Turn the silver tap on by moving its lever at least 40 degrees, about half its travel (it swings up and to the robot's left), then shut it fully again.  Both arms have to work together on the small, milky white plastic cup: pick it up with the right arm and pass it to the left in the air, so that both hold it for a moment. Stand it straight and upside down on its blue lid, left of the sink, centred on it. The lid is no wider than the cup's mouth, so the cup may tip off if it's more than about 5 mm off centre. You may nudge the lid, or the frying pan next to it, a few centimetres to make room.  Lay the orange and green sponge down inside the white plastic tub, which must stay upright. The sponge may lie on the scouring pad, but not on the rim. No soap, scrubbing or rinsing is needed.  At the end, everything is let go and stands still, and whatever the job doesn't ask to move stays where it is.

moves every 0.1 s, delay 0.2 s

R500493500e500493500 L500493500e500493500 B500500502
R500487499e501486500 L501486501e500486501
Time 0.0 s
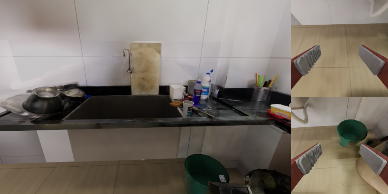C518 R603677384502567574600501497070e606638258 L400690367497567574600500503070e400641240 E500519

R500482499e501482500 L501482501e499482501
R500482500e500482500 L501481500e499482500
R500483500e500482500 L501482500e500482500
R499483499e500482500 L501482501e500482500
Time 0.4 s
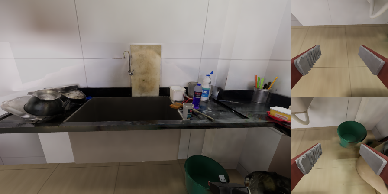C519 R605680384503567574600501495070e606642257 L401693369498567574600501502070e400645242 E500519

R499482499e501482500 L501482501e500482501
R500482500e501482500 L500482500e500482500
R500482500e500482500 L500481500e499482500
R500483499e500482499 L501482500e499481500
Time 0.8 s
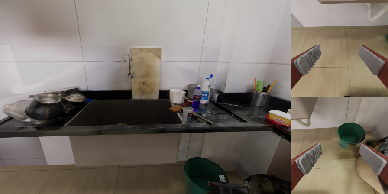C519 R601678384502567574600501496070e604641257 L398691368498567574600501502070e398644240 E500519

R500483499e501482499 L501482501e500481501
R500483500e501482500 L501482501e500482501
R500482500e500482500 L501482500e500482500
R500482499e500482500 L501482500e499482500
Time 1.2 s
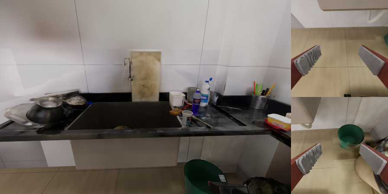C518 R602672384502567574600501496070e604634258 L399685368498567574600501502070e398637241 E500519

R500483499e501482499 L501481500e499482501
R499483499e501482500 L500482500e500482501
R500482500e500482500 L500482501e500482501
R500482500e500482500 L501482501e500482501
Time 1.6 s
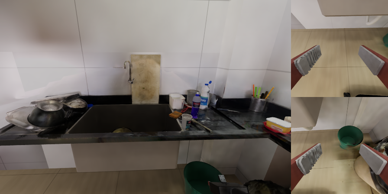C518 R607679383503567574600501495070e608641256 L403692368498567574600500502070e402644240 E500519

R500483500e500482500 L501482500e500482500
R500483499e501482499 L501482500e499482500
R500482499e501482499 L501482500e499482501
R499482500e500482500 L501482501e500482501
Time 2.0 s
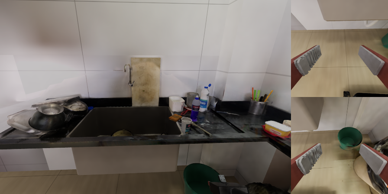C519 R602678380503567574600501496070e604640254 L399691365498567574600501502070e398643237 E500519

R500482500e500482500 L501481501e500482501
R500483499e500482499 L500481500e500482500
R500483499e501482499 L500482500e500482500
R499483499e501482500 L501482501e499482501
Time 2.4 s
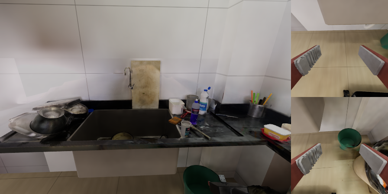C519 R604676385502567574600501497070e607638259 L400689368498567574600501503070e401641241 E500519

R499482500e500482500 L501482501e499482501
R500482500e500481500 L501482500e500481500
R500482499e501481500 L501482500e500481500
R500483499e501482499 L501482500e500482501
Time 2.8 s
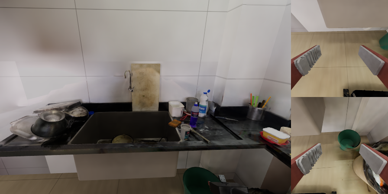C519 R602676383503567574600501496070e604638256 L399689367498567574600501502070e398641240 E500519

R500483500e500482500 L500481501e500482501
R500483500e500482500 L500482501e499482501
R500482499e501482500 L501482500e499482500
R500482499e501482500 L501482500e500482500
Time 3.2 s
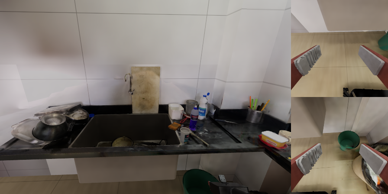C518 R605677385502567574600501496070e607639259 L401690369498567574600501502070e401642241 E500519

R500483499e500482500 L501482501e500482501
R500483500e500482500 L501482501e500482501
R500483500e500482500 L501481500e499482500
R499482499e501482500 L501481500e499482500
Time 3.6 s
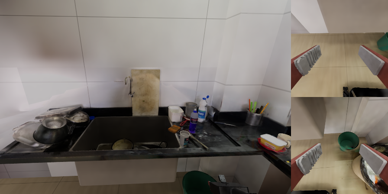C519 R599678383504567574600501494070e599640257 L395691370499567574600501501070e393643243 E500519

R499482499e501482500 L501482501e500482501
R500483500e500482500 L500482501e500482501
R500483500e500482500 L500482500e500482500
R500482499e501482500 L501482500e500482500
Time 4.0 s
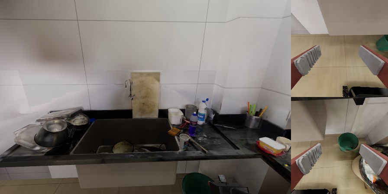C519 R605677389502567575600501496070e607640262 L401691372498567574600500503070e401643245 E500519

R500487499e501487500 L501487500e499486501
R500494500e500493500 L501493501e499493501
Re500497500 L501498501e500497501
Re500497499 Le500497500
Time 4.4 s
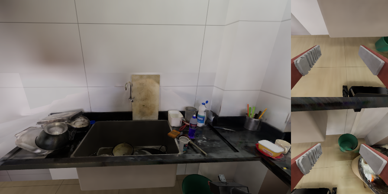C519 R601677384502567574600501496070e603640258 L397690368498567574600501503070e397643240 E500519

Re500497499 Le500497500
Re500497499 Le500497500
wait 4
R499497499 L509492501500499496500
R498494498 L518485502499497492500
R496488497 L533471505498495484500
R495483495501500500500 L546459507498493478500
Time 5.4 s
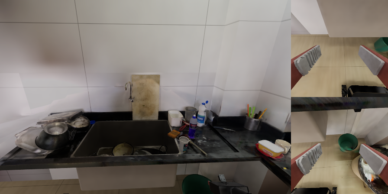C519 R600676384502567574600501497070e603640258 L400687368500568574600496505070e400643242 E500519

R493476493502499500500 L551454509498493476500
R492472492502499500500 L552454508498493476500
R491469492502500500500 L552453508498492476500
R491468491502500500500 L552453508498493476500
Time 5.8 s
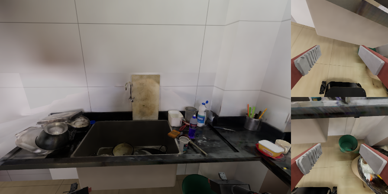C519 R598666381502565576600501498070e603640257 L421670371515568572591463516070e412642249 E500519

R491468491502500500500 L552453508498493476500
R490469491502499500500 L552453508498492476500
R490469491502499500500 L552453508498492476500
R491468492502500500500 L552453508498493475500
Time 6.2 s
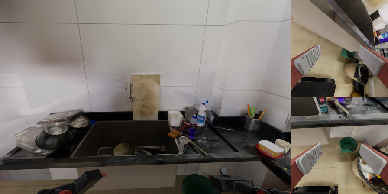C519 R594653377501563578600500498070e601640257 L443651374530562573570434527070e429637257 E500519

R491470492502500500500 L552453508498493475500e530482512
R495483496e498499504 L530472505499496486500e505495508
R499496499e499499501 L507492502e489504505
R497489497 L521481504498497490500
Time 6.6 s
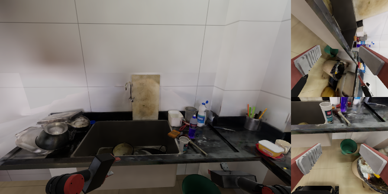C519 R590642374501561579600501498070e600640259 L462634377542552574544417534070e442631261 E500519

R497488497e498499504 L522481503499497490500e504496506
R498494500e500499501 L509490501500499497500e487505505
R497492498501500500500 L520482503499497491500
R498491498e499499501 L521480504499497490500e504496504
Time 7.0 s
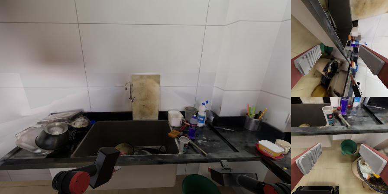C519 R590639374501561579600501498070e599640261 L467630378544550575535414537070e441631264 E500519

R499496499e500500500 L508491501500499496500e489503505
R497492498 L520481503499497490500
R498492498e499499503 L521481503499497490500e505496504
R498491498501499500500 L524477504500497489500e504496505
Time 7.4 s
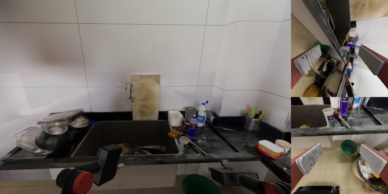C519 R589636373501560580600501498070e599639261 L475623379547545576520411540070e440631265 E500519

R498495498e499500500 L514487503500497493500e497499505
R499498500e498500500 L507493501e490502506
R499495499 L515486503499498493500
R498493498 L520481503499497491500
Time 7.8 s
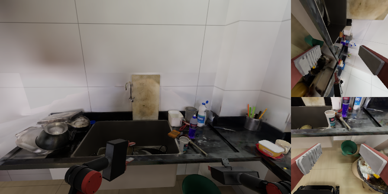C519 R588634372500560580600501499070e599639262 L482617380549540578510409541070e442629267 E500519

R498494499 L516483502499498493500e499497507
R499497500 L507493501500499497500e490502507
L502498501
hold
